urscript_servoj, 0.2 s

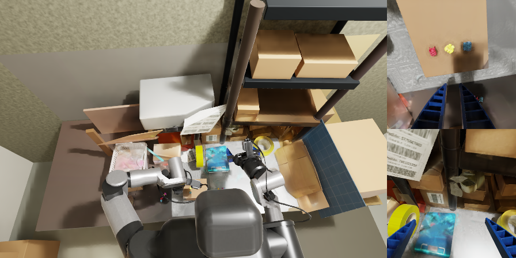R joints -6 -18 -2 -140 162 -80 97, 442 -202 289, 82 16 -55, 18 -98 -3, 102. L joints -70 48 -83 -107 -113 -73 -66, 313 115 102, 1 0 -100, -98 20 -1, 19. Camera 12 51 1300, 49 -3 -87, -7 -100 -1
servoj([-0.1111, -0.3071, -0.0318, -2.4497, 2.8207, -1.3920, 1.6905]) # right
rq_move(0) # right
servoj([-1.2233, 0.8433, -1.4417, -1.8606, -1.9699, -1.2687, -1.1582]) # left
rq_move(209) # left

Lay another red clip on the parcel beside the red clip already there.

servoj([-1.1645, 0.9426, -1.4562, -1.9175, -1.9965, -1.2301, -1.4349]) # left
rq_move(210) # left
